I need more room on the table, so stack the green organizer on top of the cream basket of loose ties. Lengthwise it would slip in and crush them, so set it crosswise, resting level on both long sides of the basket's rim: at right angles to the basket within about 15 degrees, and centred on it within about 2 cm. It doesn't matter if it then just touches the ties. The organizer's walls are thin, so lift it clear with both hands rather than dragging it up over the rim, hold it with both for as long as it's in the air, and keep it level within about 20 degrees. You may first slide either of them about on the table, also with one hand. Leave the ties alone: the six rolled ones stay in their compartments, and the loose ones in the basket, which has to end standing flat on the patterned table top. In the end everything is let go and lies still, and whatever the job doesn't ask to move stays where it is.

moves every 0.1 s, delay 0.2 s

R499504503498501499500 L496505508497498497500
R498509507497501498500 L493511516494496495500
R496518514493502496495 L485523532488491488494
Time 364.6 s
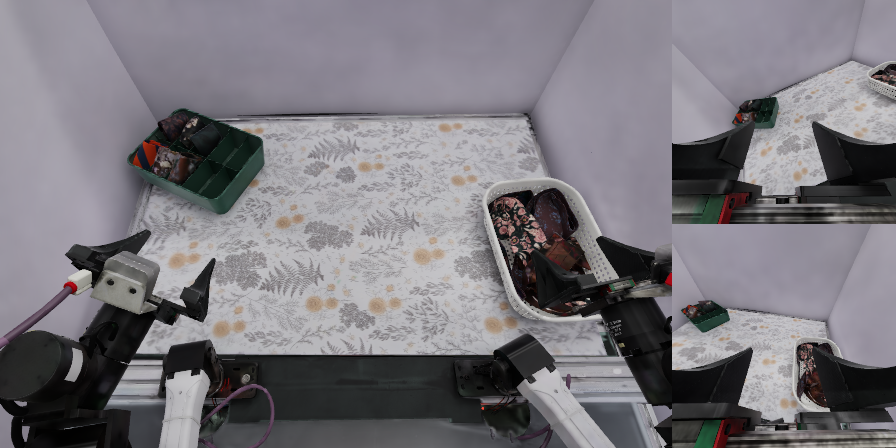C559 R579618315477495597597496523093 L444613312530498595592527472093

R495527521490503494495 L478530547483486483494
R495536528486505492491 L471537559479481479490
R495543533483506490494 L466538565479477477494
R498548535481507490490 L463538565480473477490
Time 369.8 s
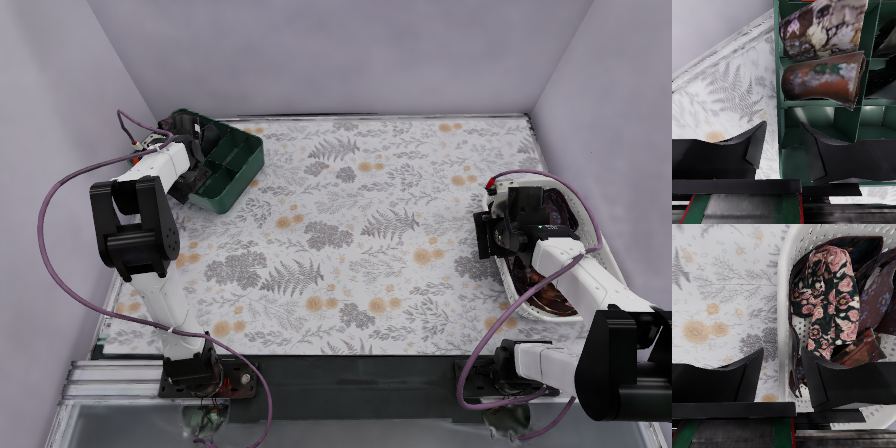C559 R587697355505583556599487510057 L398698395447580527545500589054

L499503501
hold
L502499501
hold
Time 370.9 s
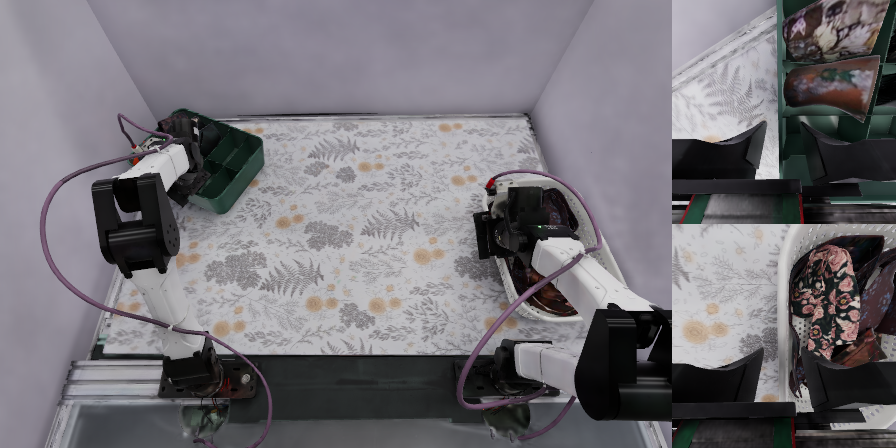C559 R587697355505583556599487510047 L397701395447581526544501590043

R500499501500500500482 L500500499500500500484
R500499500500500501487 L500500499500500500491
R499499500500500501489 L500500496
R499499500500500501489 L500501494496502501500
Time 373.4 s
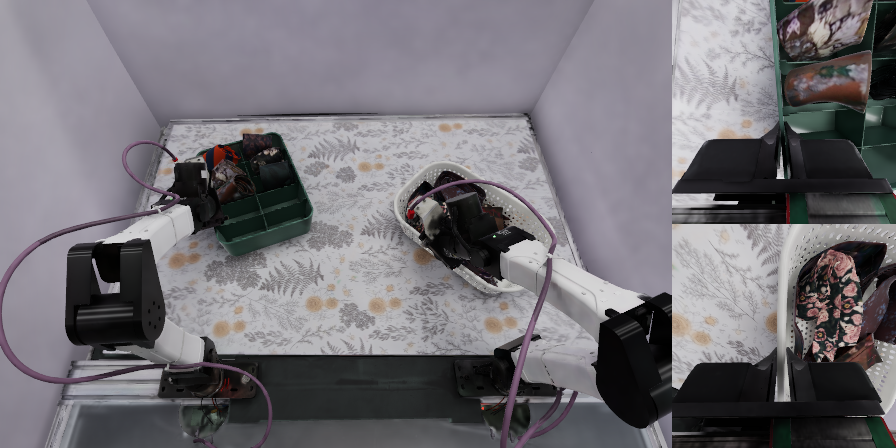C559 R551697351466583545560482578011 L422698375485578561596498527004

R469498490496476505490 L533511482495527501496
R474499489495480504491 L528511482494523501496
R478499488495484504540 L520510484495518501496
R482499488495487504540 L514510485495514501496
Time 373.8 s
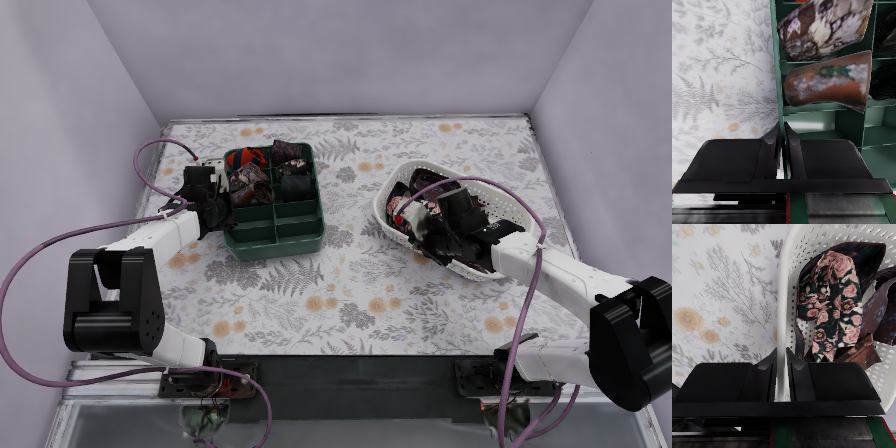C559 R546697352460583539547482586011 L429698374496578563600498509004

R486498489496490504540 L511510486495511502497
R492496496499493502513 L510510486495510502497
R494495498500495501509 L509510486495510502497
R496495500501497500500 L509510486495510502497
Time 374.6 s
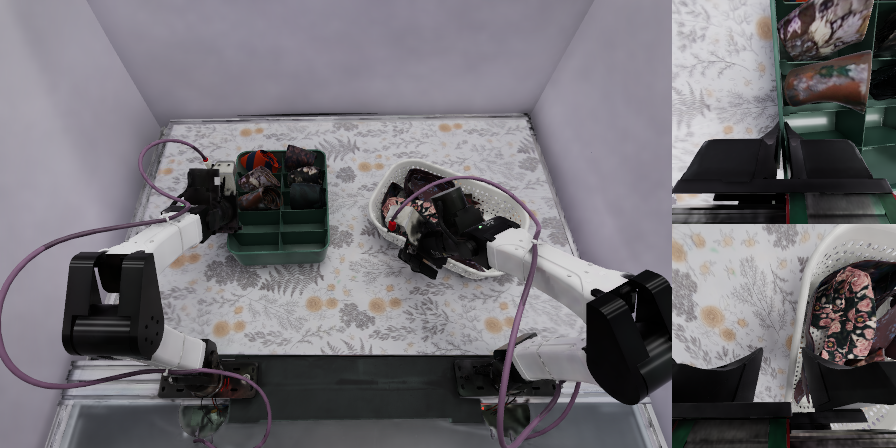C559 R540697349451582529536489592060 L433698373503578563600498498004

R505478499500502499500 L498507493496501501496
R508462498 L497506494496500501496
R511451497500504500500 L497506494496499501496
R507454496498506499500 L497506494496499501496
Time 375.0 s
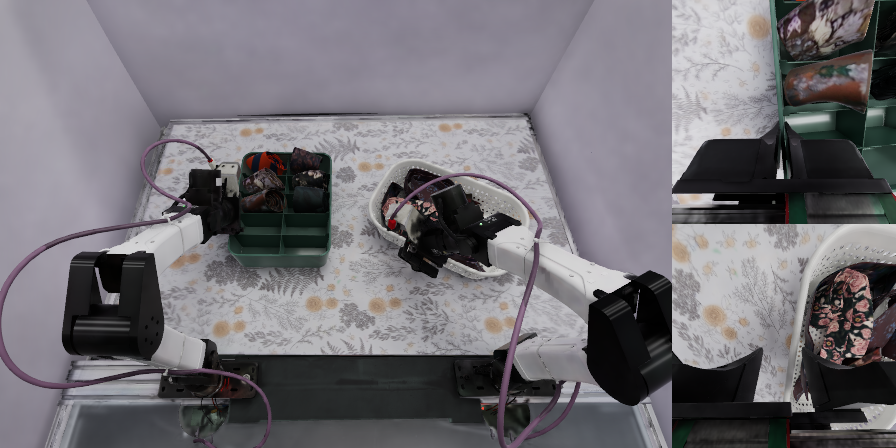C559 R540693349452583529536489593060 L434699372505578562600498495004

R502462495495508498500 L497506494496499501496
R484483499490516496500 L497506494497499501496
R469498504487524495500 L497506494497499501496
R459510508486534496500 L498506494497499501496
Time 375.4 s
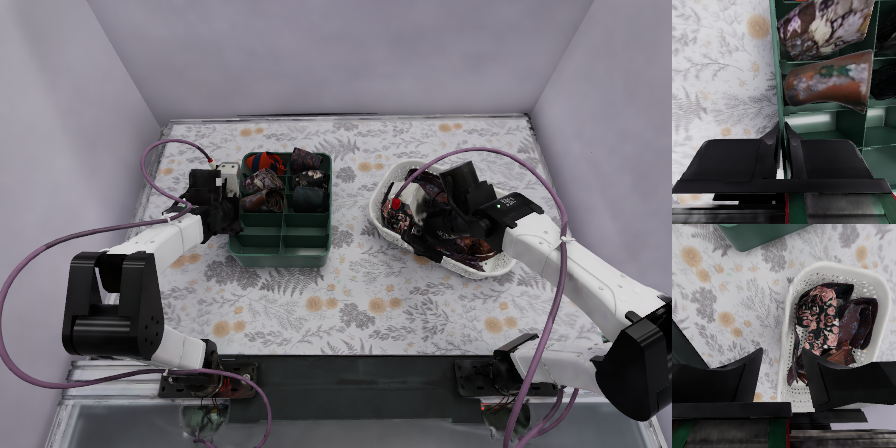C559 R538676351451581532539488591060 L434699372505578562600498495004

R462512512488544497500 L498505494497499501496
R469507516494551500500 L498505494497499501496
R470502519498554502500 L498505495497499501496
R471501520502555505500 L498505495497499500496
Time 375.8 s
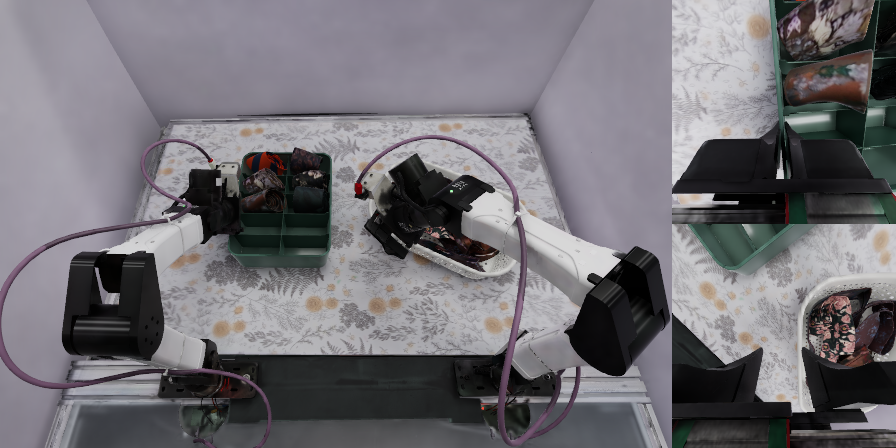C559 R522680351463588531560498580060 L434699372505578562600498495005

R471502521505555507500 L498504496
R469502522508554510496 L498504496
R467501524510553512500 L498504496
R459500528513549514500 L498503497
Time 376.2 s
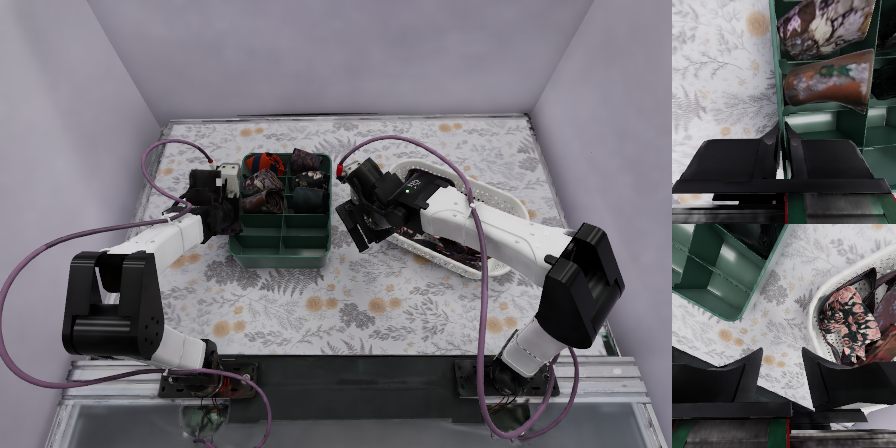C559 R510681353476587544588501547059 L434699372505579561600498495005

R454499531514546515500 L499503497
R460498529513536511500 L499503497
R469498525511526508500 L499503497
R488497519508518504500 L499502497
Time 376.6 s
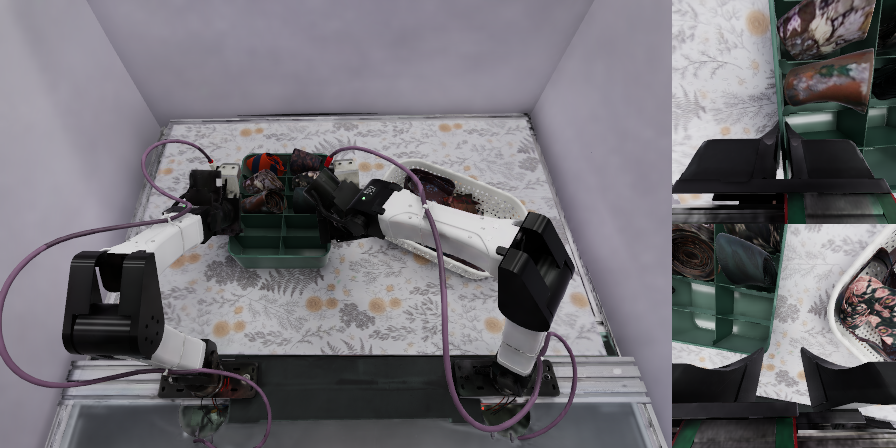C559 R493683358484581557599510513056 L434699372505579561600498495005

R502496514506513501500 L499502497
R509497511505510499500 L499502497
R510498509505508498500 L499502497
R509499509505507498500 L499501498
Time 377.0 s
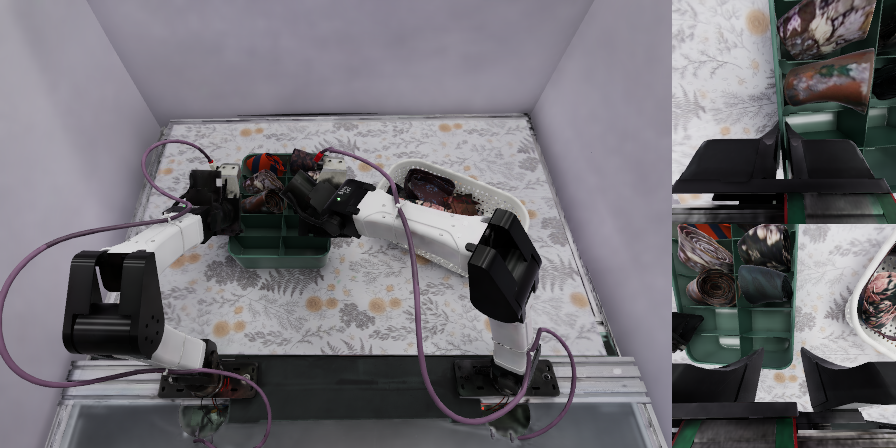C559 R488682361486578560599515504056 L434700371505579561600498495005

R509499509505506497500 L499501498
R508499508504505497500 L499501498
R506500506503504498500 L499501498
R504501504502502498500 L499501498
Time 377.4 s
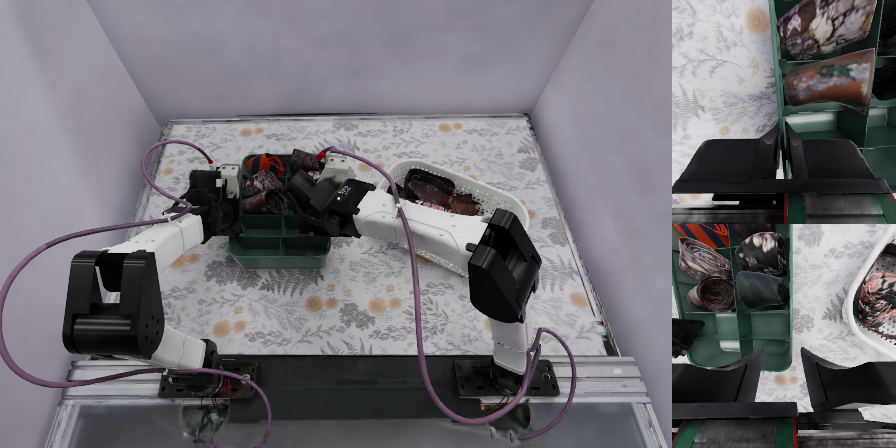C559 R489682362489577563599514500056 L434700371505579561600498495005

R502500502 L499501498
hold
hold
hold
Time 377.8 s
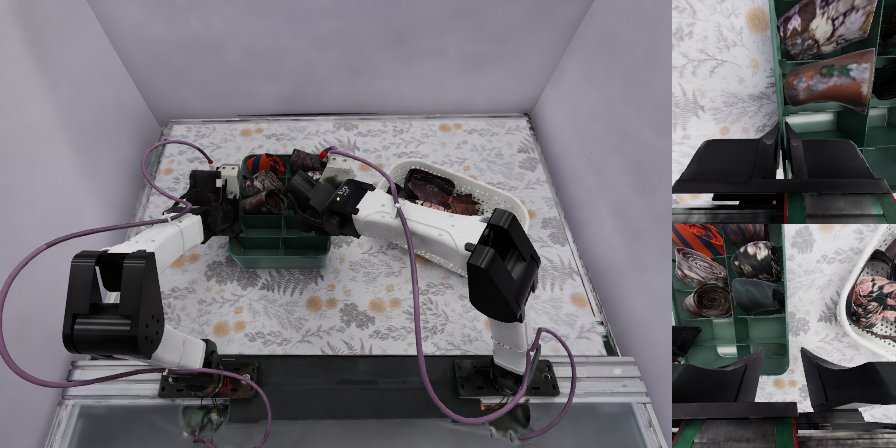C559 R490682363492576565599512498056 L434700371505579561600498495005

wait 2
R500500504498497498500
R501499509497495496500
R500506513496494494500
R502515515495494494500
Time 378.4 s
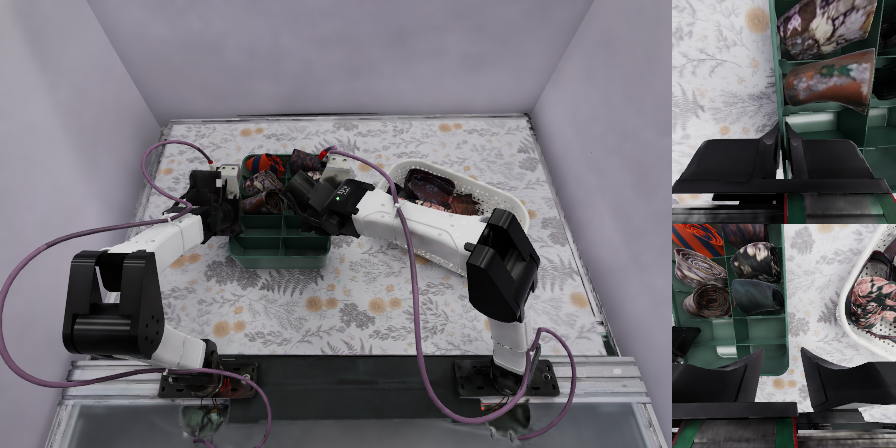C559 R490682363492576565599511499056 L434700371505579561600498495005

R504531513494496494500
R504543510494497494500
R500544508494498496500
R497543508495498498500
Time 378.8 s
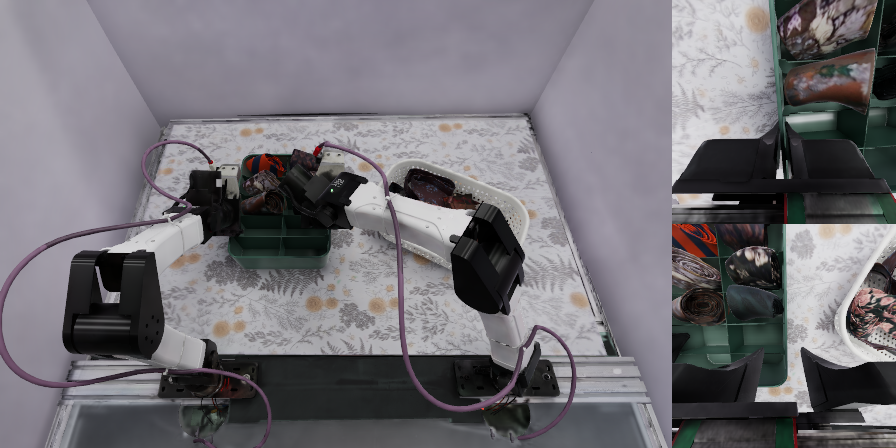C559 R491688368497578562600503501056 L434700371505579561600498495005

R497536507496499500500
R498529506
R499518504
R499511501
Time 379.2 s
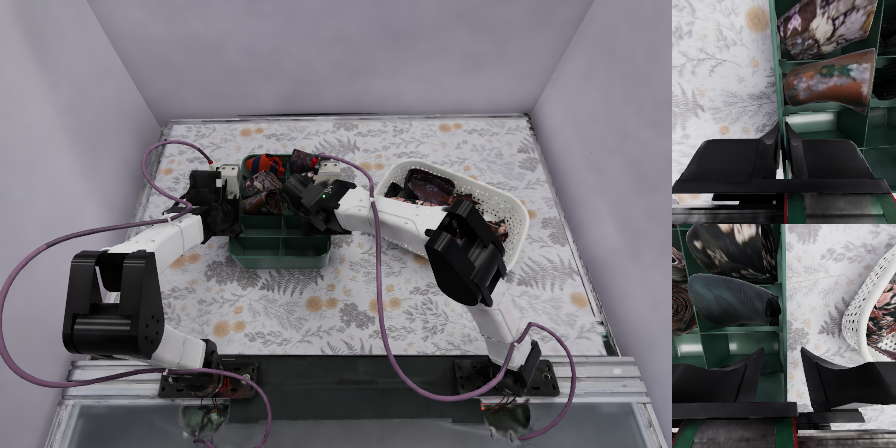C559 R491698370500580560600499501056 L434700371505579561600498495005

R499508500
R500508499
R501508499
R501508499497499500500
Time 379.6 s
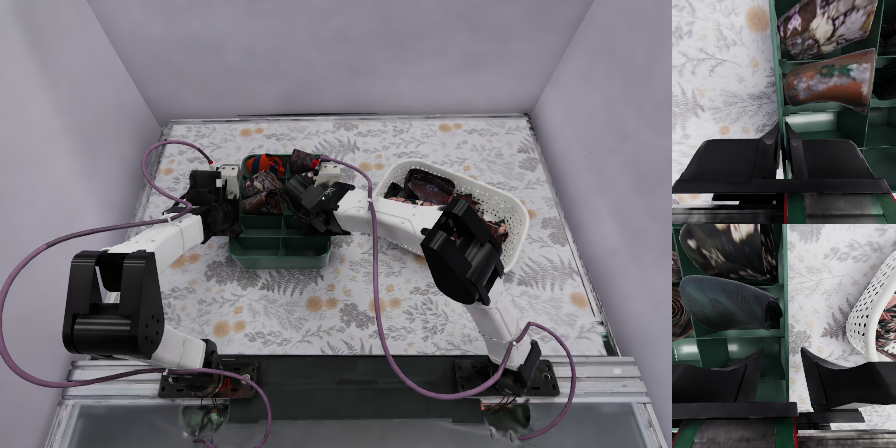C559 R490700371500580560600500501056 L434700371505579561600498495005

R501506499
R501504499
R500503498
R500502498
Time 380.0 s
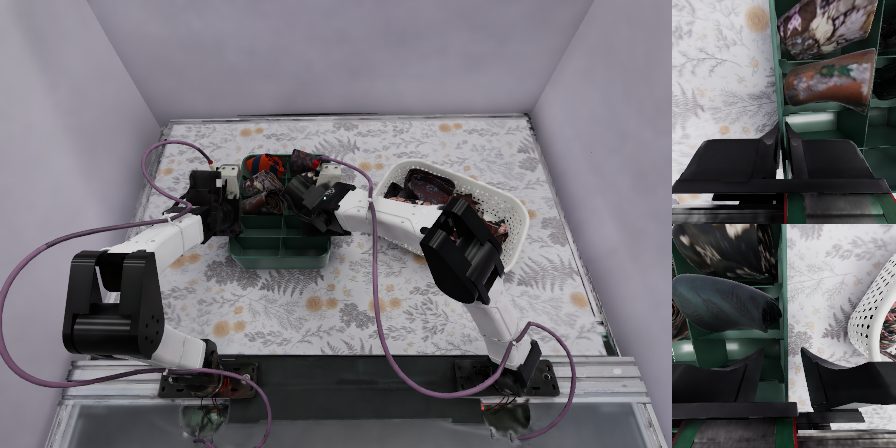C559 R491701371499581559600501501056 L434700371505579561600498495005

R500502498
R500502498
R500502498
R500502498
R500501498
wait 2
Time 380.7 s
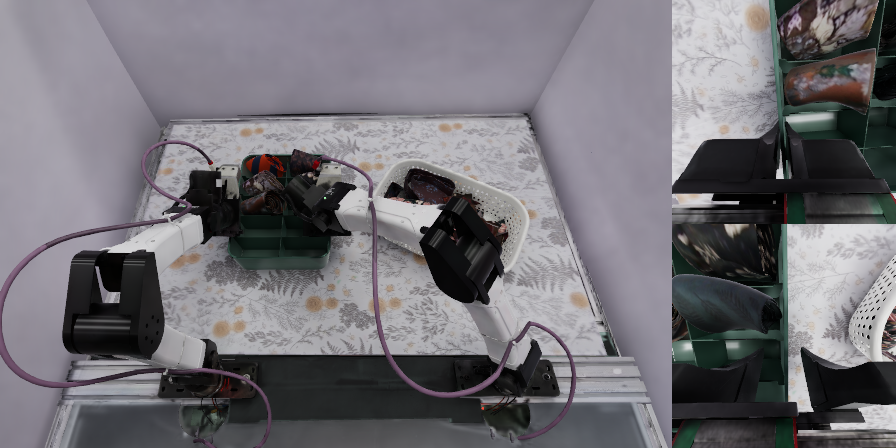C559 R490702371498581559600501501056 L434700371505580560600498496005

hold
hold
hold
R501499500500500500460 L500499502
R501499500500500500460 L500499502
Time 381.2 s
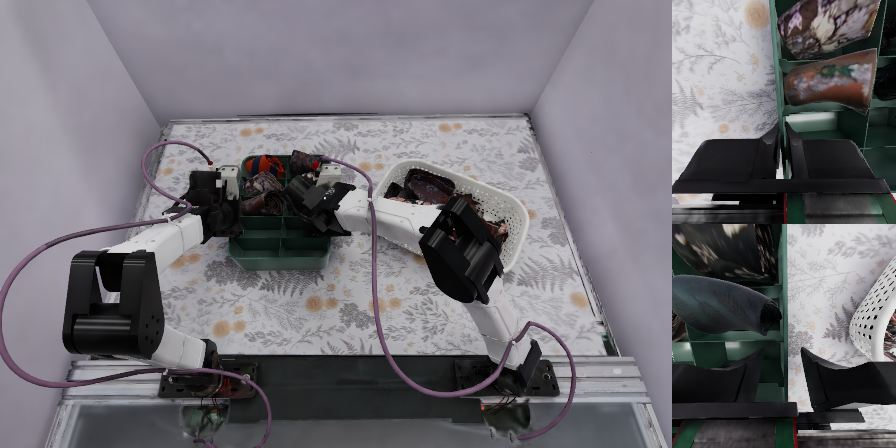C559 R490702371499581558600501501056 L434700370505580560600498496005

R501499500500500500460 L500499502
R500499500501500500483 L500499502
R500499500501500500488 L500498502
R500499501501499500495 L500498503
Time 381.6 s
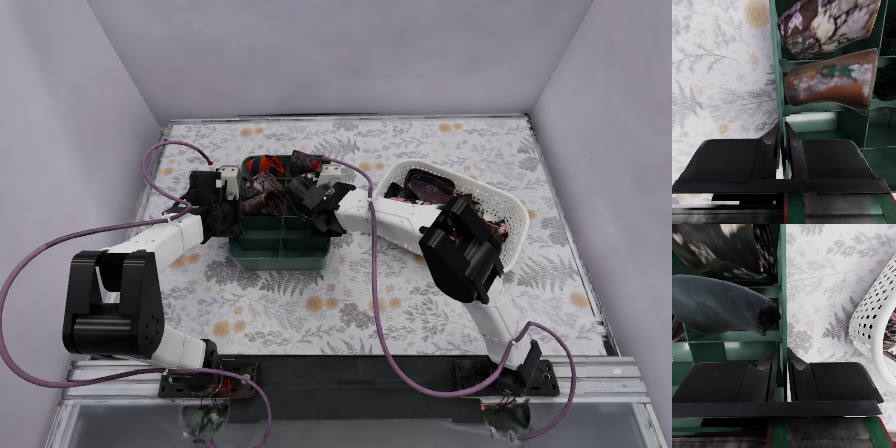C559 R491702371499581558600501500007 L434700370504581559600498496006

R500499502501498500495 L500498503
R500499502501498500495 L500498503
R499489501 L500488502
R498479501 L500478501500499500495
R498456501 L500455501500497500495
R499434501 L500433502501496500495
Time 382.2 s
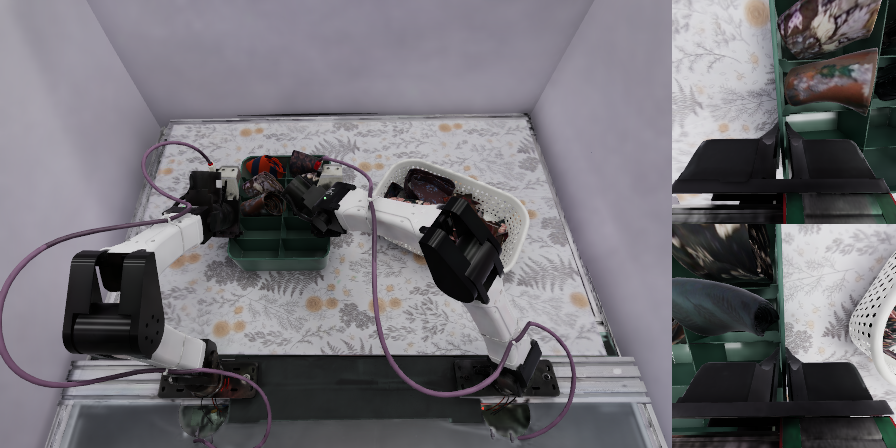C559 R491702371499582558600501500006 L433700370504581558600498496006

R500417504503499499495 L501417505504495499494
R502406511508500499495 L503406512509495499494
R503414516511501499495 L504414518513496499494
R504429516512501499495 L505427519514498498494
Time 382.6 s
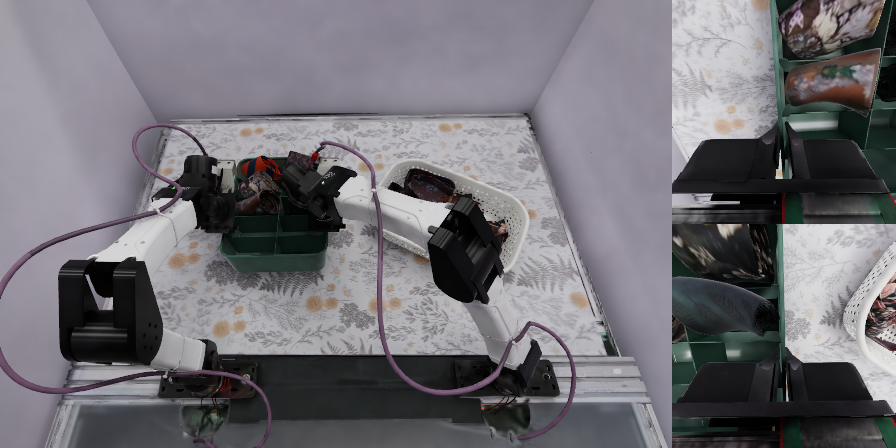C559 R490688367498587549600501502006 L432687365501588548600499499007

R505452515511501499496 L507448518514499497493
R505467515511501498497 L508461519515500497493
R505474516512501499497 L508466521516500498493
R504474517513501499497 L508466524517500498493
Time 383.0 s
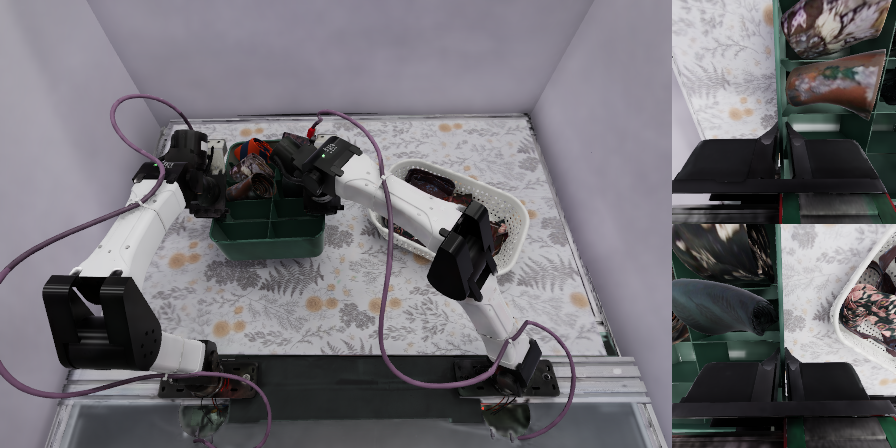C559 R489677367497587548600502502004 L432677365500588547600500501008

R504474519514502499497 L507466526518500498493
R504473520514502499497 L507465527518500498493
R504474520514502499497 L507466527518500498493
R504476519514502499497 L507468526517501498493
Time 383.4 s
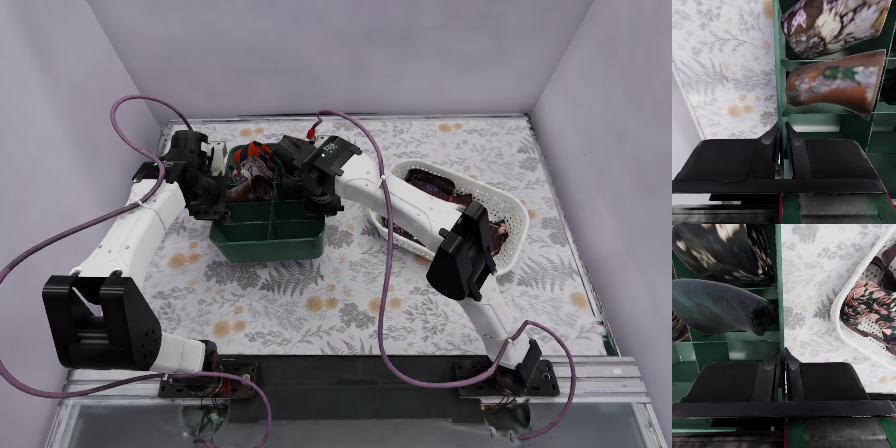C559 R489676366497588547600502502004 L432677364499589546600500502008

R505482516511502499497 L507475524515501498493
R506488512509502498497 L508483521512502497493
R506491510507502498497 L508487519510502496493
R505494507505502498497 L507489516509502496493
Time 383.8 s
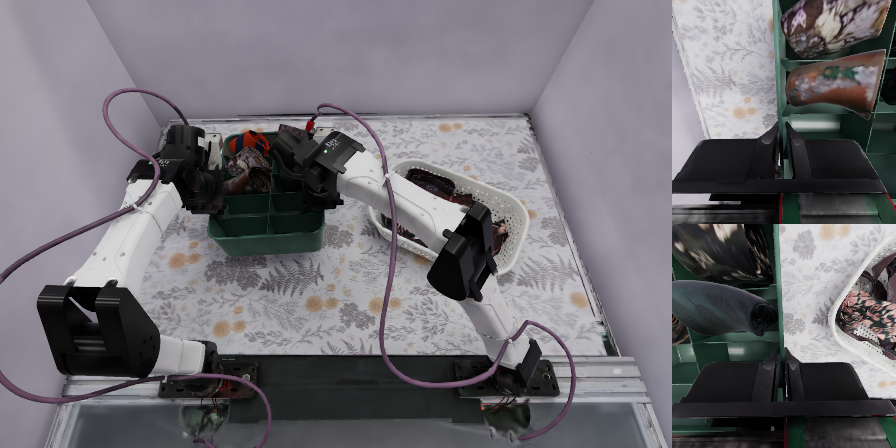C559 R489672369496584554600503503005 L431672366497585552600501503008

R504498505503502498497 L506492513506502497493
R502500502 L505494509505501497493
R502502500 L503496506503501498493
R501504499 L503497504
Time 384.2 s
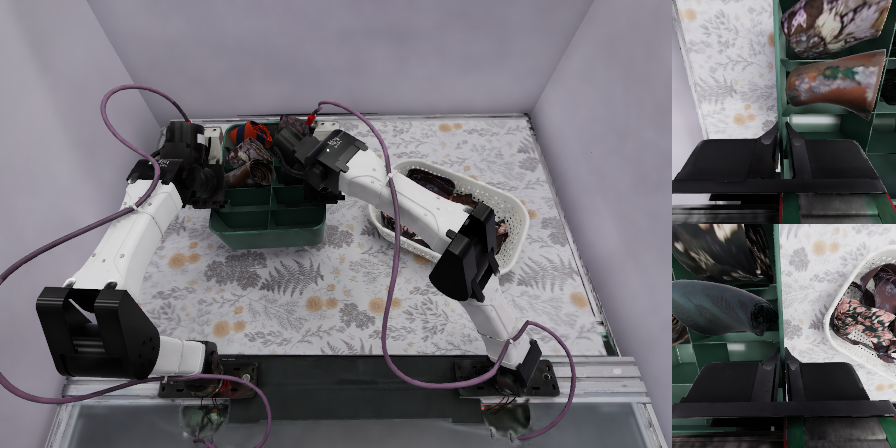C559 R490669371498581558600502502005 L432670369499582557600500502008

R501505497 L502498502
R500506497 L502498502
R500506497 L502498502
R500505497 L502499502
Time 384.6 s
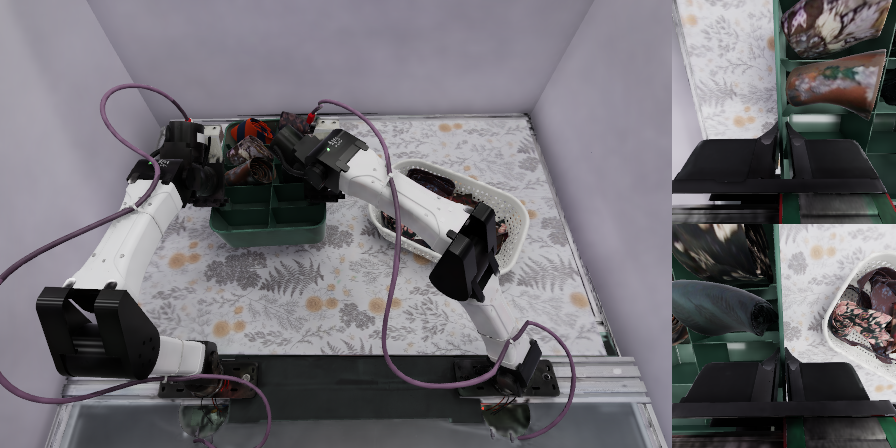C559 R490669372498580559600501501005 L433669370499582558600500502008

R500506497 L502499501
R500506497 L501499501
R499506497
R499506497
R509506495498501500497 L510499502501501499493
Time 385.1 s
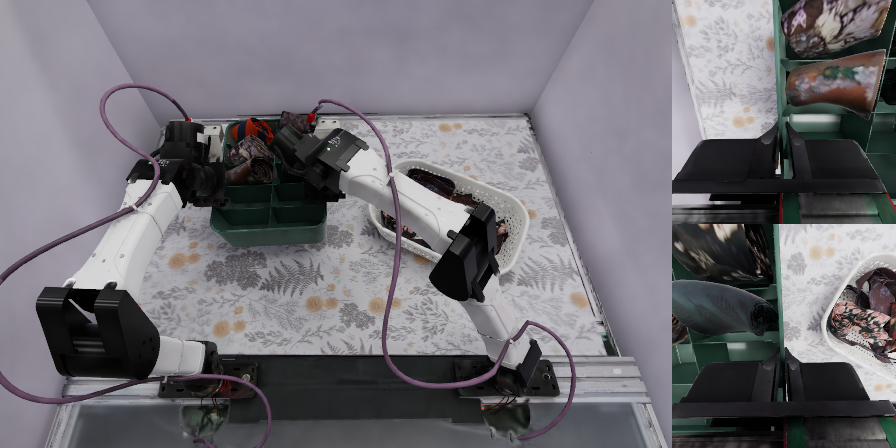C559 R490668372499580559600501501005 L433669370500582558600499502008

R518506493498503500497 L519499502501503500493
R540506488498506500497 L541499504501506500493
R557502484499508500496 L560499506501509499494
R570500482500510502495 L575498510502510499494
R575497483501512503494 L581499513502509498494
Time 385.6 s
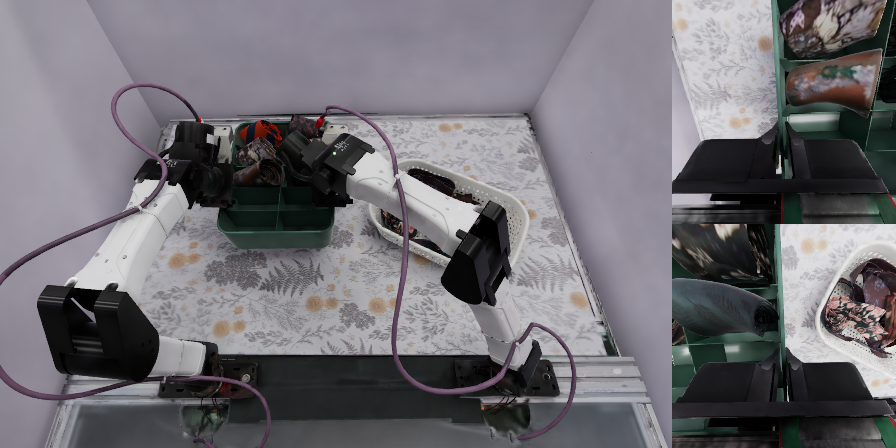C559 R500671368504582558600499496008 L442669369504582557600500493007

R574498484502512503494 L581501514502508499494
R572500484502512503494 L580503515502506500494
R571502485503512503494 L579505515502506500494
R570502485503512503494 L579505515502506500494
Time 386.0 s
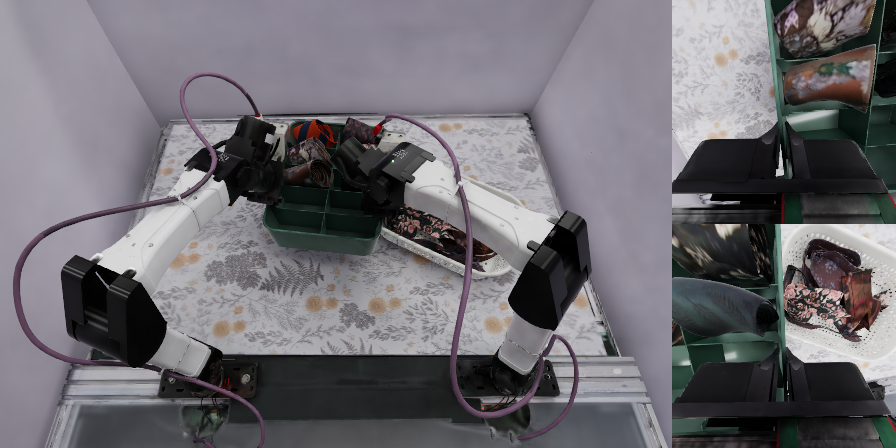C559 R523669363511581557599498483008 L466668371515581556597498478007

R569504485502511503494 L579508514502505500494
R568505487502511502494 L579510514502505500494
R567508487502510502494 L578514512501505501494
R565510487501509503494 L577516511500505502495
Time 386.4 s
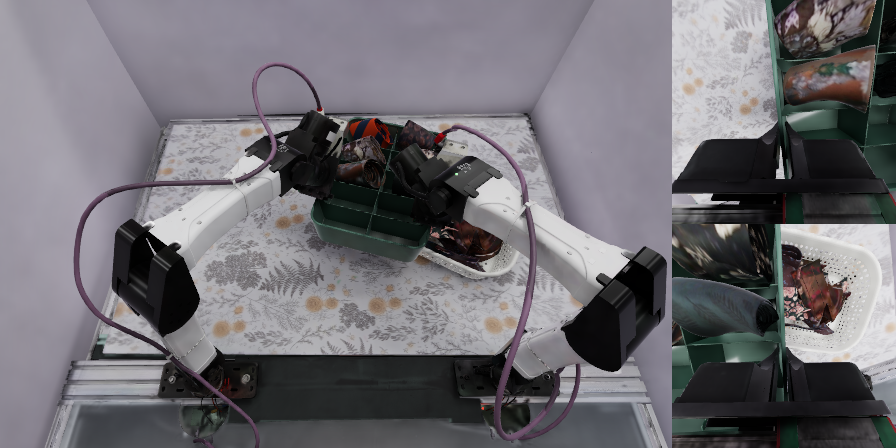C559 R551669356522580556594498466008 L497667375526580555592497461006

R557511489501508503494 L569516509500503503495
R549510491501505504494 L560516507500502503495
R531510494500502505494 L539516504499500504495
R519510497499499505494 L525516502498498505496
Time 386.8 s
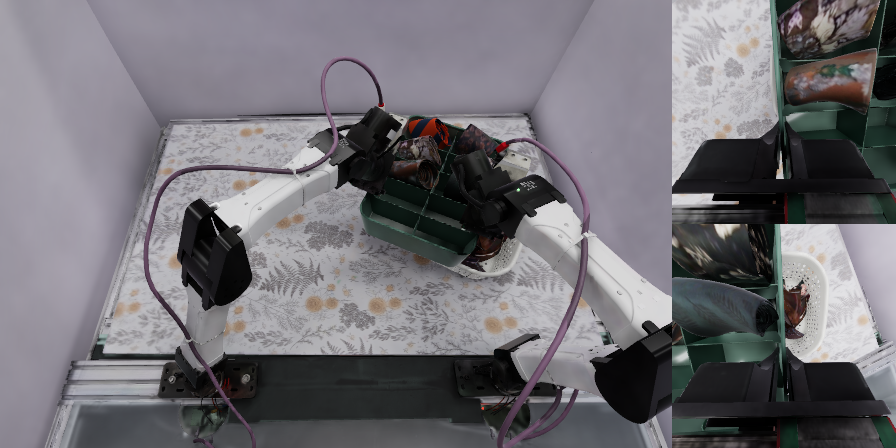C559 R575669352532578554587497451008 L524669378535577553586495450005

R504509500499497506494 L508515502498496506496
R495509503499495506494 L498514502498495506496
R490509503499495506494 L492515500499494506496
R490509503499495506494 L491514500499494506496
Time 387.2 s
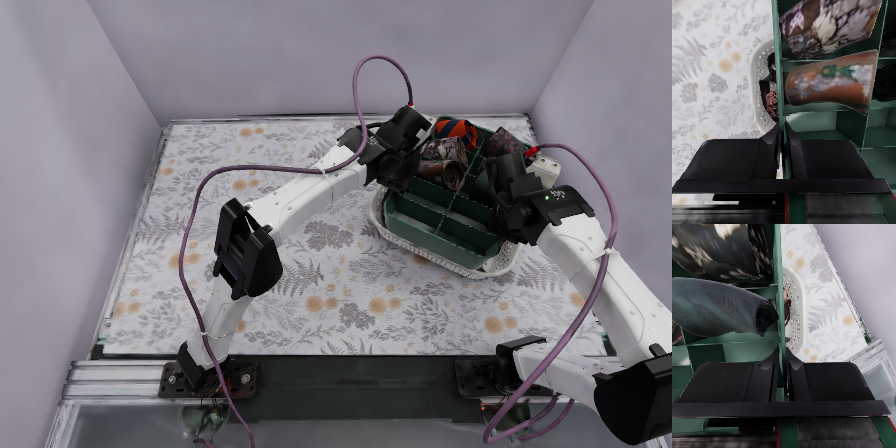C559 R582670350535578552585497448008 L532669379537577551584495447005

R490509503500495506494 L492515500499494506496
R490509503500495506494 L491515500499494506496
R490507502500495505494 L493514501499495505496
R492504501500496504494 L495512501499496504496
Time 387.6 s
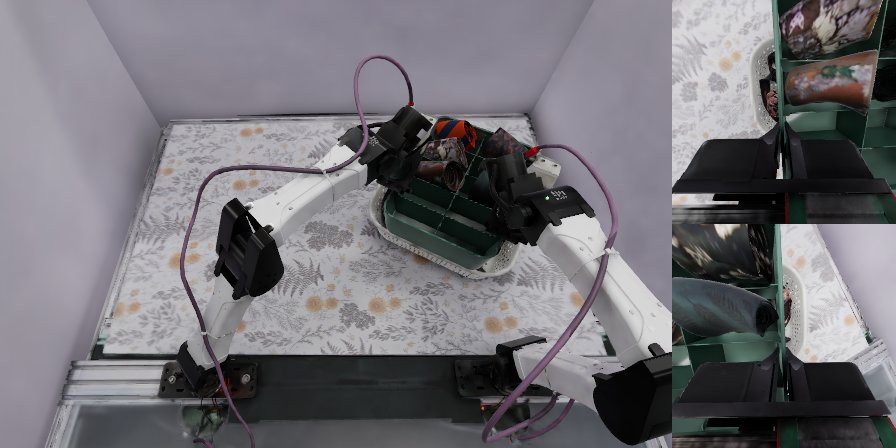C559 R581671351533579553586499449008 L531669379535578552585496448004

R494501501500497502494 L497511502500497503496
R495499501500498502494 L498509503500498502496
R495498502 L497507503
R495498502 L498507503
